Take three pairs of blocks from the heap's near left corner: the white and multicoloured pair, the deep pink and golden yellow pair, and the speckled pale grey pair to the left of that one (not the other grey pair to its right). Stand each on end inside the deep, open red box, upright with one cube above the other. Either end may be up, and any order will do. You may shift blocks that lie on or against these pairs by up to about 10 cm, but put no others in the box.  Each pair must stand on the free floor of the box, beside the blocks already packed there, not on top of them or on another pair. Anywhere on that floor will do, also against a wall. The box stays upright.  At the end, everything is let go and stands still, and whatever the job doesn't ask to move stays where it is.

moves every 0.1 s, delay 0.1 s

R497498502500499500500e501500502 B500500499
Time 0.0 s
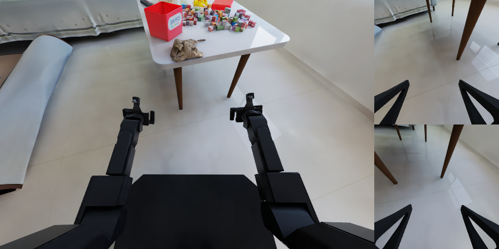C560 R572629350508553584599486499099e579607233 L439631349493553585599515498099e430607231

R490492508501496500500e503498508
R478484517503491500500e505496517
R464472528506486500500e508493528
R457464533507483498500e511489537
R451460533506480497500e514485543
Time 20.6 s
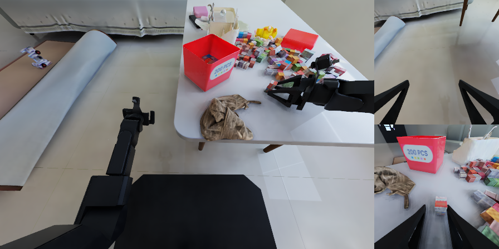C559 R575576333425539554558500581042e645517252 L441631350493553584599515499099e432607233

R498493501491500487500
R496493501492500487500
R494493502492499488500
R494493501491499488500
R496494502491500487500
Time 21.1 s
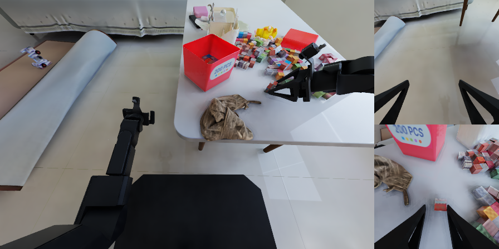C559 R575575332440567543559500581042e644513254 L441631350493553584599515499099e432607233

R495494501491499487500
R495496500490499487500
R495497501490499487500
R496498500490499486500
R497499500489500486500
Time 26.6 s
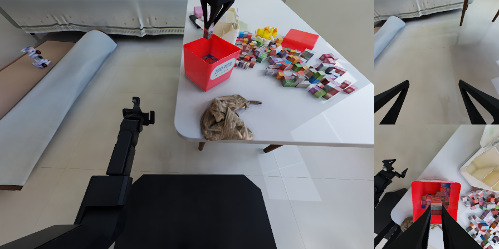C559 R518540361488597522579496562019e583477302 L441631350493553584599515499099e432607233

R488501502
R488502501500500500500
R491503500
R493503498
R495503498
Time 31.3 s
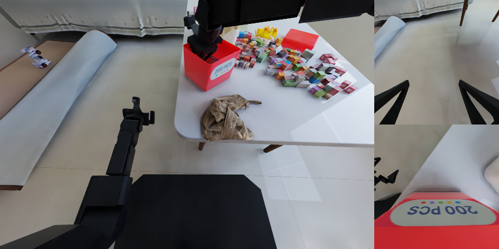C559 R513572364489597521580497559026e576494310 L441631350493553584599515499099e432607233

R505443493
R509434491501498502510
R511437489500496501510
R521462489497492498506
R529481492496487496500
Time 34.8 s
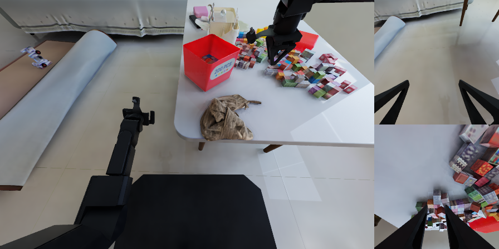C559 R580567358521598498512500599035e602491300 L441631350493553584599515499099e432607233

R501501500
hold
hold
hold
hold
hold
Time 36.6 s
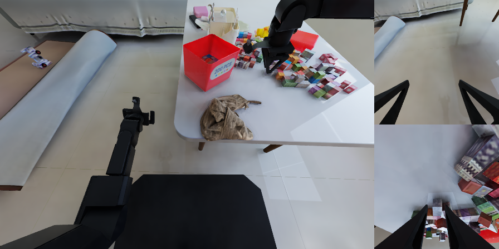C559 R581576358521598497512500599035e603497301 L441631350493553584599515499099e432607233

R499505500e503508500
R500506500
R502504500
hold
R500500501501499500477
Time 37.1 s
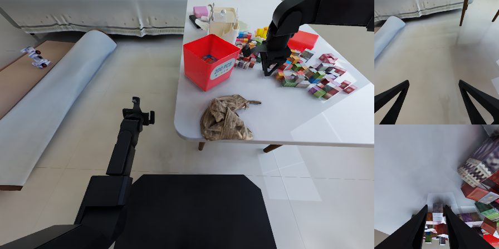C559 R581578358521598497511501599035e604500301 L441631350493553584599515499099e432607233

R500500501501499500477
R500501499500500500489
R500501499500500500494
R499501499499499500494
R499501499499499500494
R499501500500500500504
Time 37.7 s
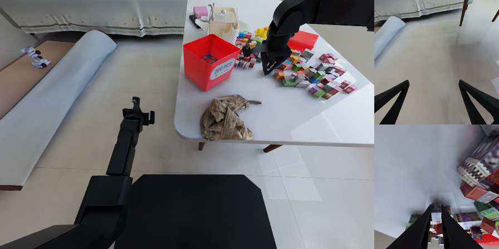C559 R581578358520598498511500599019e604500301 L441631350493553584599515499099e432607233

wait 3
R498492500501500508500
R496483500502500515500
R499475501503502518500
R498471502504503519500
R498473500506504518500
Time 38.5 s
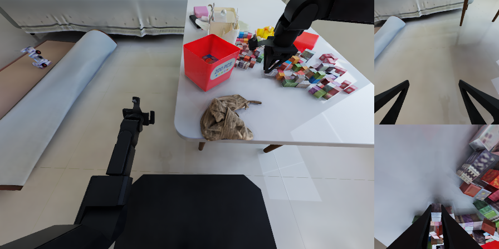C559 R579575356501600498510502599019e610500297 L441631350493553584599515499099e432607233

R498476497507505518500
R498482490507505518500
R494488486507504517500
R493493483507503516500
R493498480506503515500
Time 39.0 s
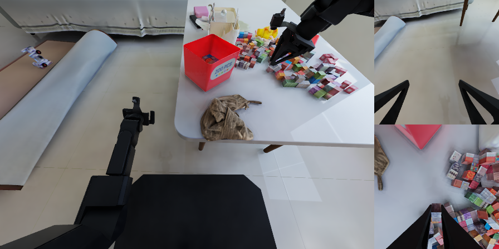C559 R578566355469594512522495597019e623501285 L441631350493553584599515499099e432607233

R494498480506503515500
R494495481507503516500
R494495481507504516500
R494496480506504515500
R493496479506503515500
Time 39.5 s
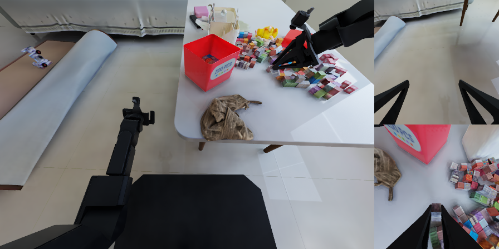C559 R577566348445579527535492593019e635508271 L441631350493553584599515499099e432607233

R493496481507503515500
R494499481506504515500
R494500481506504515500
R494502481506504515500
R494504481506504516500
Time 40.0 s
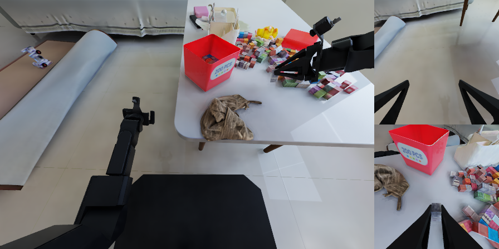C559 R576565342428556542547494588019e642513258 L441631350493553584599515499099e432607233

R494507482506504515500
R494510482505504514500
R494506487503501508500
R494506488502500506500
R494502491505502509500
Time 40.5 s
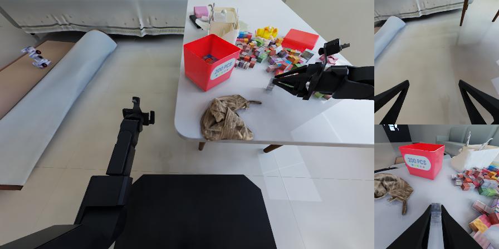C559 R575568337422533553556498583019e645517252 L441631350493553584599515499099e432607233

R496508488503502508500
R496508488501500506500
R496505492
R496505495
R496504496500499499525
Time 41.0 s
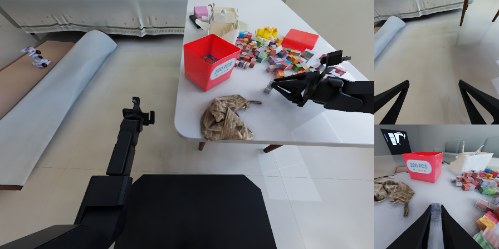C559 R575571334421522557559500581019e645519251 L441631350493553584599515499099e432607233

R496503496499499499525
R495501496500499500516
R495500496
R495500495
R495500495
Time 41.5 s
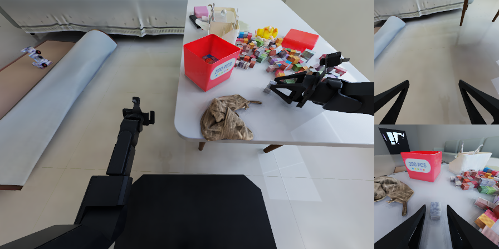C559 R575571334421522558559500580042e645519251 L441631350493553584599515499099e432607233

R496499497
R498500499495499493500
R499500500491499487500
R499489504492500488500
R499487504493500488500
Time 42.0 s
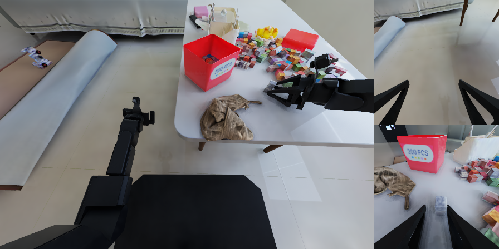C559 R574576333425540553558501581042e645518251 L441631350493553584599515499099e432607233

R498488503493500488500
R497489504492500487500
R495488504492500487500
R492488505492499488500
R490490503492498488500
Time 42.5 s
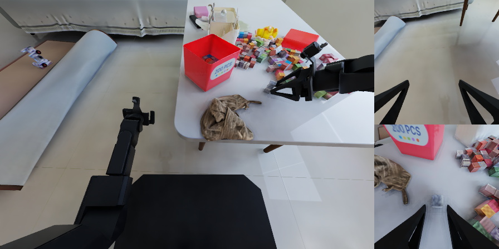C559 R576575332441568543560501580042e644514252 L441631350493553584599515499099e432607233

R492491504492498488500
R492492503491498488500
R493492505492499487500
R493492505492499487500
R493493503491499488500
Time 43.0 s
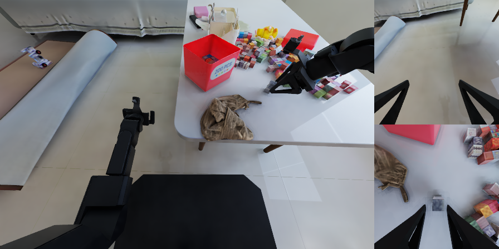C559 R576575332462588528559500581042e641511261 L441631350493553584599515499099e432607233

R494493504491499487500
R495494505491499487500
R495493507495500493500
R498494509
R503495507
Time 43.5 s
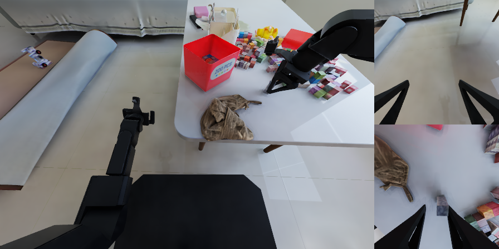C559 R573574331481597513556500583042e636509271 L441631350493553584599515499099e432607233

R503495507
R503495507
R503495507
R503496505
R501497503
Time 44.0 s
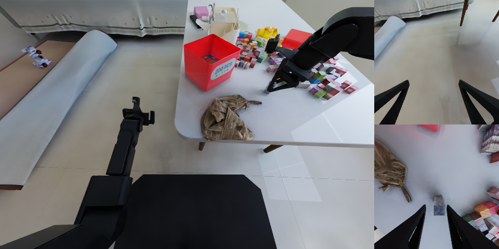C559 R574574332481597514558500582042e636508271 L441631350493553584599515499099e432607233

R500499501
R500499501
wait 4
R500500502501497501493
R500500504501495501493
R501500505501498500473
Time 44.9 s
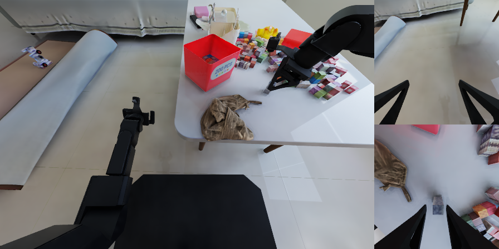C559 R574573333479597513556501583037e636508271 L441631350493553584599515499099e432607233

R500500504501500499477
R498500501500499499489
R498500500500499500494
R499500501501500500494
R499500501501500500494
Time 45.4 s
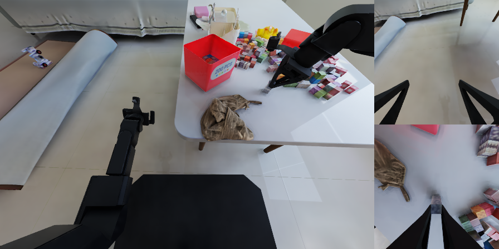C559 R574573334479597513555501583019e635507271 L441631350493553584599515499099e432607233

R495489502500500500504
R492477503500501500500
R479460508500503502500
R470451511500505503500
R462448513501503503500
R463450512500503503500e477466518
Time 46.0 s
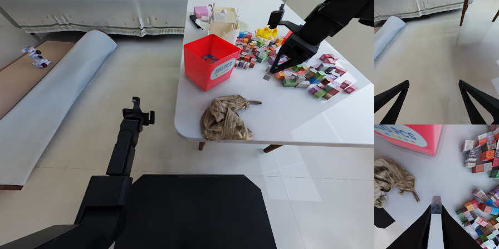C559 R567558337479597512562503579019e631502275 L441631350493553584599515499099e432607233

R461457515499505502500e472463521
R462463519499507500500
R460480515498505502500
R464491514499504502500
R467492513499504502500e470480517
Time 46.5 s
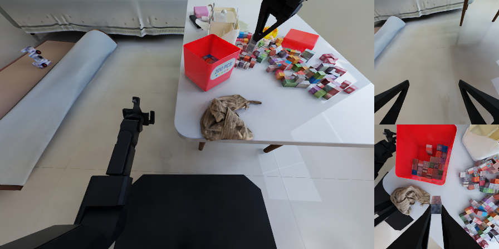C559 R548541344477597512569507572018e618489286 L441631350493553584599515499099e432607233

R478494509499503502500e478480509
R481496511500503498500
R475502512498505501500
R466504514498504501500
R475505507
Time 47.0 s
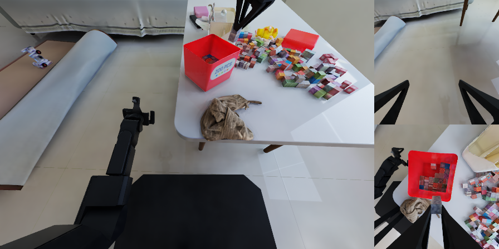C559 R534538350476596513574509567019e606482293 L441631350493553584599515499099e432607233

R477507508498502502500
R474507511497505503500
R466506513497504502500e468501517
R472505507e475501513
R481504507499502501500
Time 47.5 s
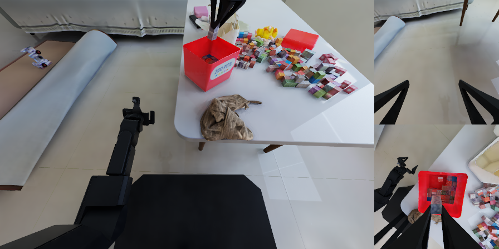C559 R520538354475596512576512564018e593482300 L441631350493553584599515499099e432607233

R486505508498504501500
R485506508498503501500
R483507504
R487506502498501502500
R491505503497502502500
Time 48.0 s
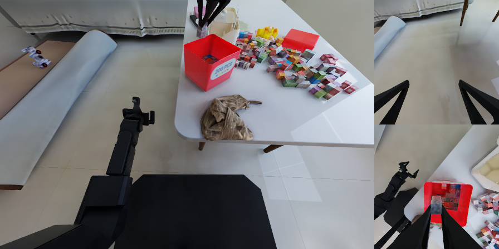C559 R513539358476596513578511562018e585481303 L441631350493553584599515499099e432607233

R492505503498501502500
R490505502e495510507
R490506501498501501500
R490506502
R494505502
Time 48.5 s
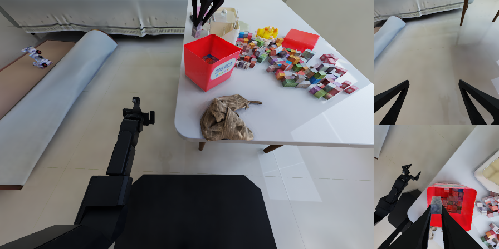C559 R509539359474596512579514560019e583483305 L441631350493553584599515499099e432607233

R498504501
R500504501
R500504500
R500505500
R500504500
R501504501
R501502501
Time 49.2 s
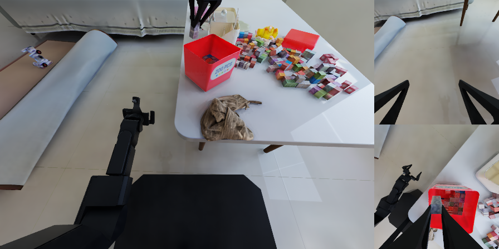C559 R508540359474596511579514560019e581484305 L441631350493553584599515499099e432607233

hold
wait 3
R501515499
R501530498500501500500
R501530494
R503532490
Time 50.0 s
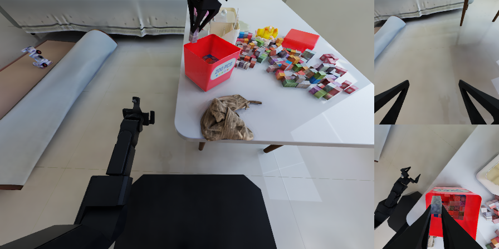C559 R508545361473595513580515558019e582487307 L441631350493553584599515499099e432607233

R503533492500500499500
R504528492
R503528491497498498500e504518504
R501524494e503517504
R499525493
